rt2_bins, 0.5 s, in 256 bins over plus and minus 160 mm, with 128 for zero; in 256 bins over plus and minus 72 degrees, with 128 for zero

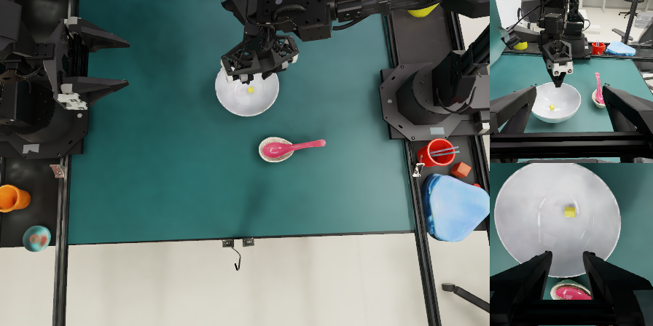R 42 -50 119, 1 5 -100, 30 -95 -5, 31. L 2 187 273, 1 -100 -7, -100 -2 6, 68. Camera -276 -12 764, 19 -1 -98, -5 -100 0

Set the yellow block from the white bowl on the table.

0 129 132 121 125 129 123 140 128 128 128 128 128 128 0
